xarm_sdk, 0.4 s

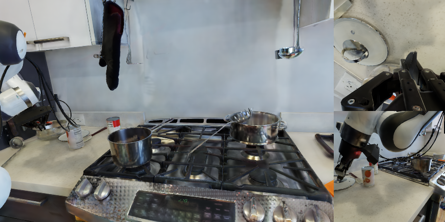R 592 -394 119, 36 -39 -85, 37 89 -26, 13. Camera -563 1 428, 61 -75 -26, -79 -61 -8
arm.set_servo_cartesian([592.1, -393.8, 118.6, -163.2, 27.4, 165.5])
arm.set_gripper_position(128)

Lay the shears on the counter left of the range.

arm.set_servo_cartesian([536.1, -346.2, 106.4, -165.6, 28.9, 158.6])
arm.set_gripper_position(1)
